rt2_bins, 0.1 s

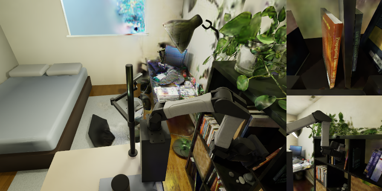R 485 -139 125, 95 6 -32, 2 -99 -12, 38. Camera -106 -556 838, 7 83 -56, 100 -9 0

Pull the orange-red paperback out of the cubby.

0 128 128 128 127 128 128 124
